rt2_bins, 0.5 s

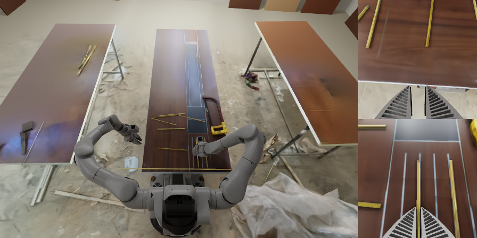R 458 -153 20, 39 0 -92, 2 -100 1, 5. L 508 299 77, 3 -42 -91, -100 -8 1, 25. Camera -179 18 1380, 57 -1 -82, 0 -100 2

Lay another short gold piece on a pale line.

0 128 128 128 128 128 128 255 128 128 128 128 128 128 199
